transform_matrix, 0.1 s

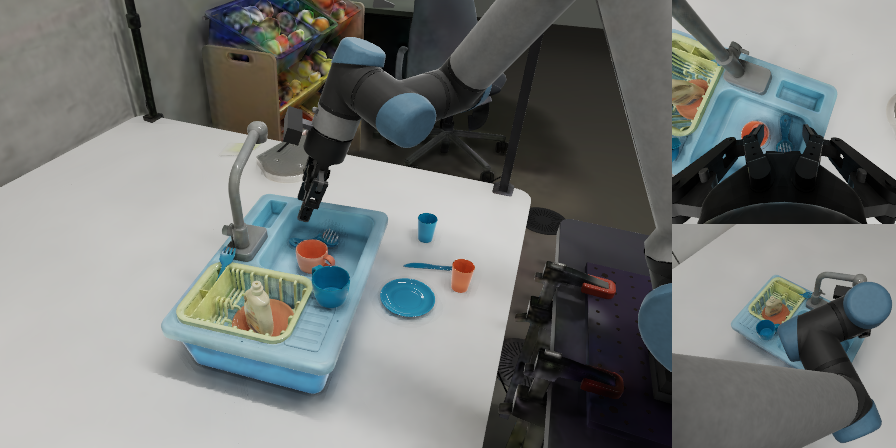R 629 -131 140, 30 16 -94, 45 -90 -1, 60. Camera 282 541 642, 31 -75 -59, -92 -39 0
matrix: 0.845 0.445 0.297 0.629 0.417 -0.895 0.157 -0.131 0.336 -0.010 -0.942 0.140; gripper: 0.060

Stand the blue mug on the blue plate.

matrix: 0.843 0.445 0.302 0.631 0.419 -0.895 0.150 -0.133 0.337 0.000 -0.941 0.163; gripper: 0.076
